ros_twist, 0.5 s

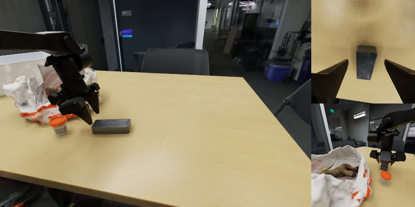R 416 133 58, 15 -28 -95, 77 63 -6, 73. Camera 170 -320 339, 71 54 -45, 60 -80 -2

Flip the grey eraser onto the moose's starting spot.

twist: {linear: {x: 0.010, y: -0.016, z: -0.053}, angular: {x: 0.05, y: -0.06, z: -0.08}}
gripper: {position: 0.066}
